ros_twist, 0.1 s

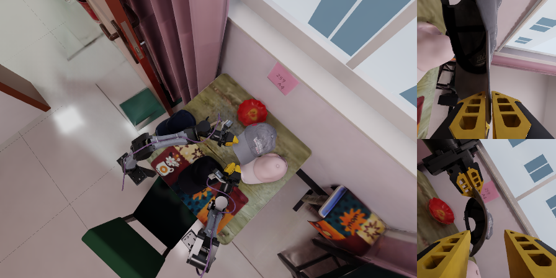R 440 -116 259, 89 40 24, -1 -49 87, 41. L 529 -33 272, 48 -88 0, 17 9 98, 4. Camera 275 -113 1256, 16 18 -97, 73 -68 -1

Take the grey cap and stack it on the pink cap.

right_twist: {linear: {x: 0.005, y: 0.002, z: -0.003}, angular: {x: 0.00, y: 0.00, z: 0.00}}
right_gripper: {position: 0.042}
left_twist: {linear: {x: 0.000, y: 0.000, z: 0.000}, angular: {x: -0.05, y: -0.02, z: -0.01}}
left_gripper: {position: 0.000}
